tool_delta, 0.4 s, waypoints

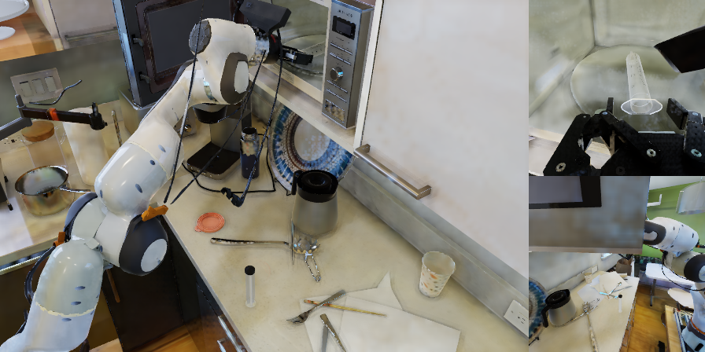R 92 441 1115, 66 37 65, 70 0 -71, 75. Camera 1032, 0 60 80, 100 0 0

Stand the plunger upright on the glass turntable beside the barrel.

R483504426498498500499
